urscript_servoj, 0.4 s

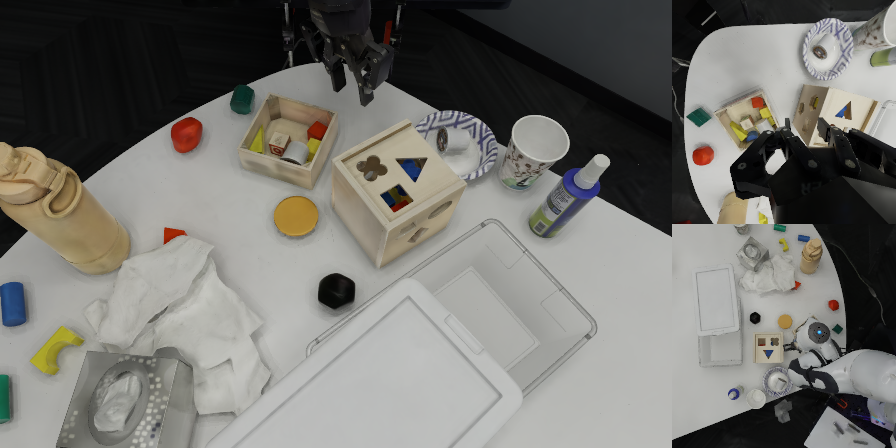R joints -9 15 10 -149 30 168 10, 447 5 193, 9 15 -98, 64 75 17, 48. Camera 919 -13 704, -45 0 -89, -2 100 0
servoj([-0.1591, 0.2545, 0.1729, -2.6043, 0.5278, 2.9275, 0.1799])
rq_move(116)

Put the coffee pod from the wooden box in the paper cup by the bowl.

servoj([-0.6124, 0.4100, 0.3664, -2.4874, 0.7293, 2.8762, -0.5337])
rq_move(117)
